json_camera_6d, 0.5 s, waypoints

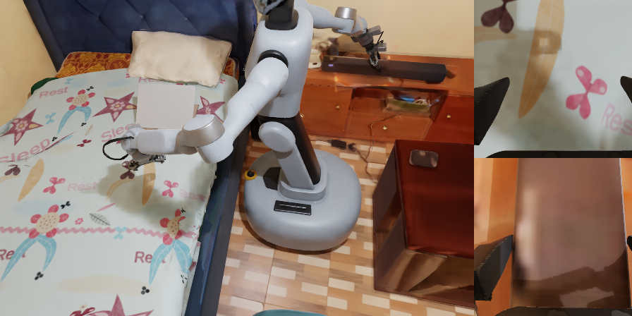R 824 -527 2113, 61 60 52, -24 77 -59, 98. L -353 34 1489, -8 29 95, 95 -28 16, 98. Camera 1489, -6 -66 -75
{"right": {"position": [0.824, -0.527, 2.113], "rotation": [0.757, -0.232, -0.611, -0.244, 0.766, -0.594], "gripper": 0.098}, "left": {"position": [-0.353, 0.034, 1.489], "rotation": [-0.316, -0.914, 0.253, 0.945, -0.282, 0.165], "gripper": 0.098}}

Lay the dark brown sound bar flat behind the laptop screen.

{"right": {"position": [0.830, -0.519, 2.122], "rotation": [0.760, -0.232, -0.607, -0.236, 0.772, -0.591], "gripper": 0.098}, "left": {"position": [-0.353, 0.034, 1.489], "rotation": [-0.320, -0.913, 0.254, 0.944, -0.285, 0.166], "gripper": 0.098}}
